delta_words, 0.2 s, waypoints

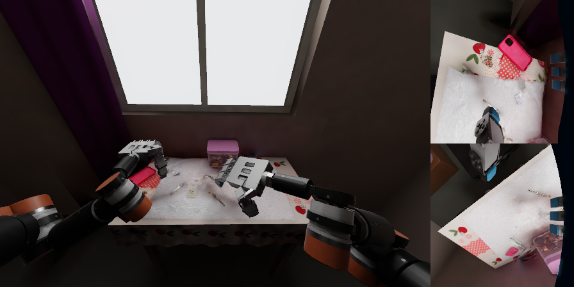R 112 457 349, 45 89 9, 27 -4 -96, 141, tips -102 -34 150, -164 -200 127, -134 -218 126, -104 -235 124. L -265 454 505, 1 100 -9, -62 7 78, 145, tips -104 35 147, -157 205 127, -127 222 126, -95 235 127. Base. Head 0 32. Camera 567, 0 53 85, 100 0 0

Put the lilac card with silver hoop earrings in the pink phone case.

R right 0 tipaway 0 open 1t501500500m500500500r500500500 L right 0 close 1t500500500i500500500m500500500r500501500 B509496500
